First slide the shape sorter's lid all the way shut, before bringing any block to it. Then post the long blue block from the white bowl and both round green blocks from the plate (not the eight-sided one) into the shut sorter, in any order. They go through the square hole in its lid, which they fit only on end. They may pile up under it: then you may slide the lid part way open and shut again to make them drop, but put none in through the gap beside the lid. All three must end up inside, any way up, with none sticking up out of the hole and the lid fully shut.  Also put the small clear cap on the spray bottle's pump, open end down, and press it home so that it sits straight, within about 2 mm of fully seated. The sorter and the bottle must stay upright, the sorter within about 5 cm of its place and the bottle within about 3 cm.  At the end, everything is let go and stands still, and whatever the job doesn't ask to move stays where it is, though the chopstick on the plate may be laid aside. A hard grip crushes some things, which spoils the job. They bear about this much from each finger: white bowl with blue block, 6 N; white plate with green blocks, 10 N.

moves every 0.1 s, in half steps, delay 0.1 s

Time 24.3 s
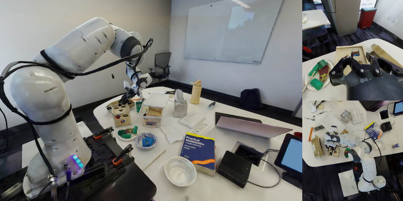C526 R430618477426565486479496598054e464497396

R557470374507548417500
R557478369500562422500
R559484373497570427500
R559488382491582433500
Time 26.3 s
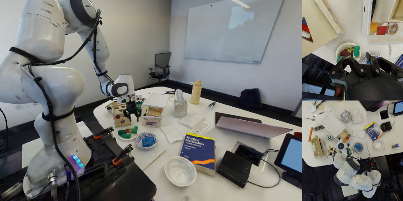C526 R466636438509599493598490483054e418475401

R496512491
R492508489
R492506489
R497504489
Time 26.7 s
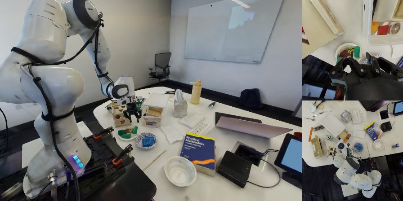C526 R466638438508599493598490482054e420477402

R498502492
R498500492
R497500494
R497498496
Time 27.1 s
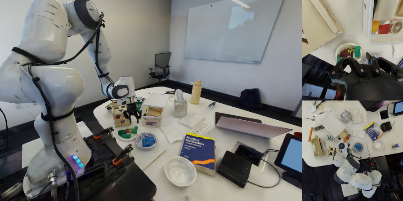C526 R466639437508599493598491482054e421477402

hold
hold
hold
R504520497
R507542495
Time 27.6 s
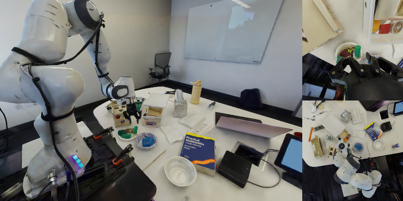C526 R466639437508599493598491482054e421478402

R508560493
R513572493
R513572498
R511568501
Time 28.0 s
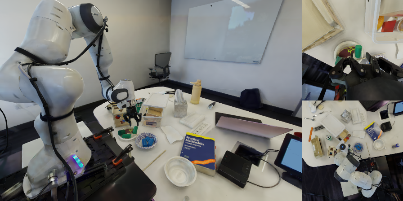C526 R466645435508599493598491482054e424481405

R508550507
R506534510
R505520512
R504512514
